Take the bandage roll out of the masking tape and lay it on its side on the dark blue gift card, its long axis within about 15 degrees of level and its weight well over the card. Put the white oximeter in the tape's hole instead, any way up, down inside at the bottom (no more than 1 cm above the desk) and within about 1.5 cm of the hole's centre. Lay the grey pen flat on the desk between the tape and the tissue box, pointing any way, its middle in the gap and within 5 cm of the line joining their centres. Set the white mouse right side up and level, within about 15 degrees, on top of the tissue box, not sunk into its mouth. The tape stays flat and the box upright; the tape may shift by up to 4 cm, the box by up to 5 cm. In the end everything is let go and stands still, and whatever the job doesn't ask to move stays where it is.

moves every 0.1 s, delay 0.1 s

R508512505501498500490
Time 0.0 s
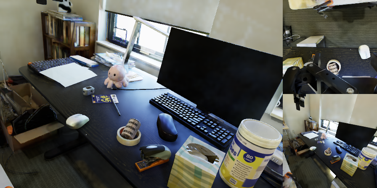C526 R446511366507598484430516570087e364454288

R515524510503497500490
R515525510503497500493
R519531511503495500500
R522533513503494500500
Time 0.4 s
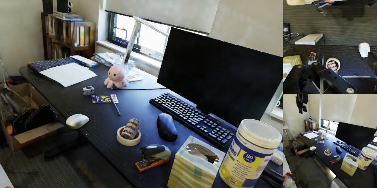C526 R450517368507599486429515569077e365452289

R525537515504493500500
R527539515504493500500
R528541516504493500500
R528541516504493500500
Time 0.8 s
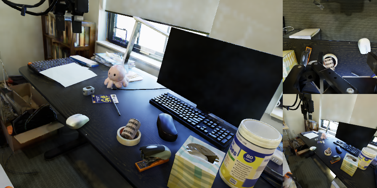C526 R456528373508599491426512566077e369449292

R528540516504492499500
R528540516503492499500
R527540516503492499500
R527540516503492499500
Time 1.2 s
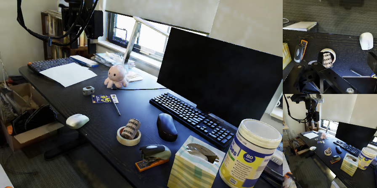C526 R464540378509600496422509562077e376446298

R527541517504492500500
R528541517504492500500
R528541517504492500500
R528541517504493500500
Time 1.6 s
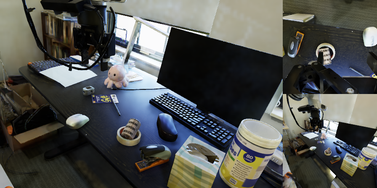C526 R471552383509600501419507558077e385442305

R527541518504493500500
R527541519504493500500
R527541520504493500500
R527541521505493500500
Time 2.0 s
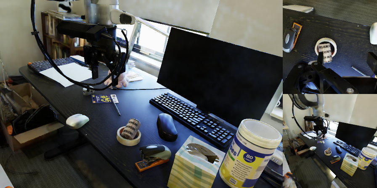C526 R479564387510599505415506553077e396440315

R528540523505493501500
R530540523505493501500
R531540523505493501500
R532541523504493500500
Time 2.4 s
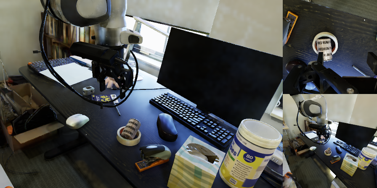C526 R485576392509599510412503548077e407441326

R532542522504494500500
R531540521504494499500
R526530517503495499500
R523526516503495499500
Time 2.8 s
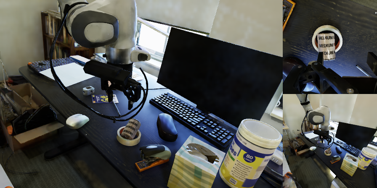C526 R492587396508599514410501543077e417445337

R519521516503496499500
R518517514503496499500
R517515511503497499500
R516513509503498499500
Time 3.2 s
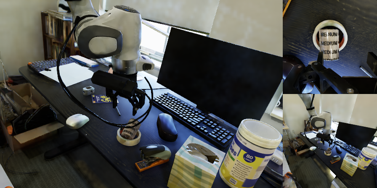C526 R496593399508598516408501540077e422449344

R514510508502498500500
R513509507
R512508507502498499500
R511507507503498499500
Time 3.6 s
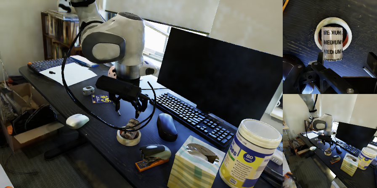C526 R498596401508598517408501539077e426451347

R510507507503498499500
R509505505
R508503504
R507500503
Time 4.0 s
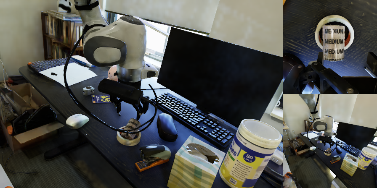C526 R499598402507598518407500538077e428452348

R506499503
R505498503
R504499502
R503500501
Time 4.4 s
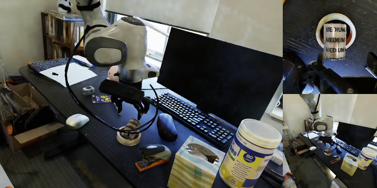C526 R500598402508598519407500537077e428452348

hold
hold
hold
hold
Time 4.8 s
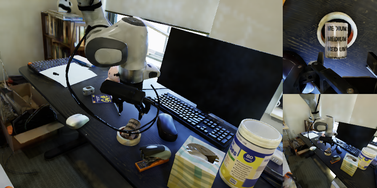C526 R501598402508598519407500537077e429453348

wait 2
R506509499
R512518498500501500500
R512527498
R509532498
R505531500
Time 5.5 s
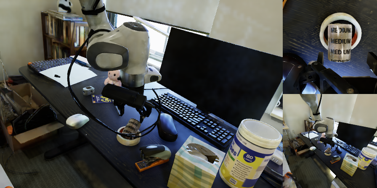C526 R503603401508598519408500538077e432455350

R503522501
R502517502
R502512502
R502510502
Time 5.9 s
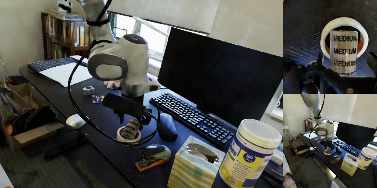C526 R503610401508598519408500538077e437459353

R502510501
R502510501
R501510501
R501511501
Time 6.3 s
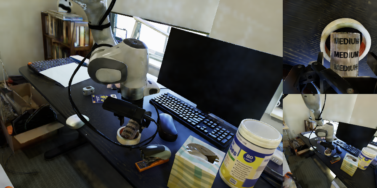C526 R504613402508598519408500538077e439461353

R501508501
R501505500
R501502500
hold
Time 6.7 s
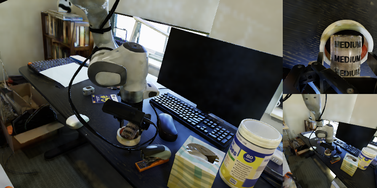C526 R504615402508598519408500538077e441463354

hold
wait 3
R500500500500500500460
R500500500500500500460
R500500500500500500460
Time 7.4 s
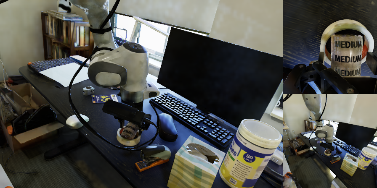C526 R504615402508598519408500538065e441463354

R500500500500500500460
R500500500500500500460
R500500500500500500460
R500500500500500500460
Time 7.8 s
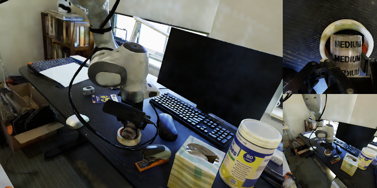C526 R504615402508598519408500538047e441463354

R500500500500500500460
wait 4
R500483500
R499466500499500501490
R490453515496500502490
R478445530493500504490
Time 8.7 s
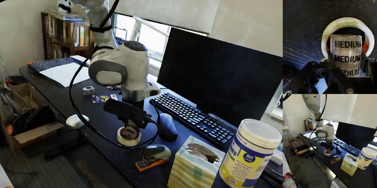C526 R505611402509598519407501537047e437461354

R469454542492501504490
R464467545492502504490
R466481540491502504490
R477491523492503503490
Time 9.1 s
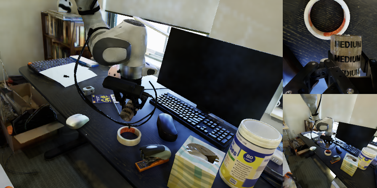C526 R496600418505599514407500536047e428456356

R482496520491503503490
R484499522491503503490
R482501529490503503490
R486502524491503502490
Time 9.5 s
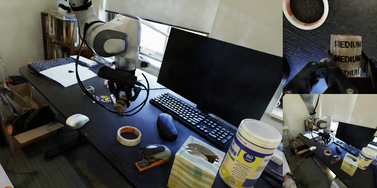C526 R490598426502599510407498536047e425457360

R485504527491502501490
R485505528490502501490
R483506532489502501490
R488505525490503501490
